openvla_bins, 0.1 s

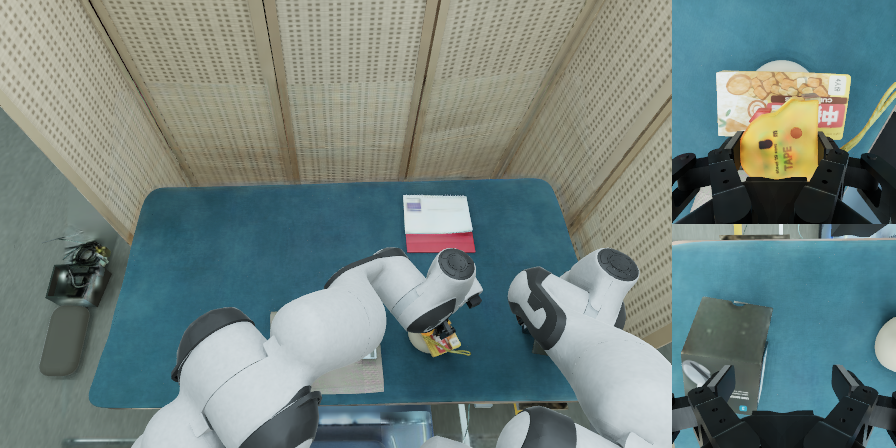R 494 234 994, 2 50 86, -100 1 1, 85. L 239 242 1042, 5 52 86, 41 77 -49, 59. Camera 1170, -2 -50 -87

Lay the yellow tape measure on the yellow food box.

128 128 128 128 128 128 255 129 130 130 128 128 129 57
